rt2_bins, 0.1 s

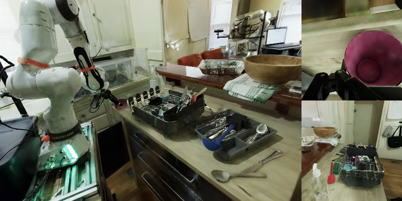R 303 392 35, 65 5 -76, -9 100 0, 73. Camera 179 -651 515, 30 85 -43, 92 -38 -10

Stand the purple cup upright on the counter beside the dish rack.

0 127 128 135 127 137 128 153
